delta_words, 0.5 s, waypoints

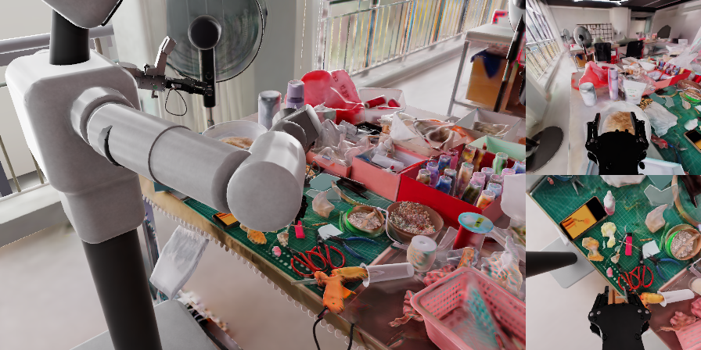R 53 585 769, -2 98 20, 100 1 6, 36. L -197 449 1326, 90 26 35, 36 2 -93, 70. Camera 713, 0 51 86, 100 0 0

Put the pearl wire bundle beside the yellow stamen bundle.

R right 3 up 7 near 4 tipaway 1 cw 1 open 2
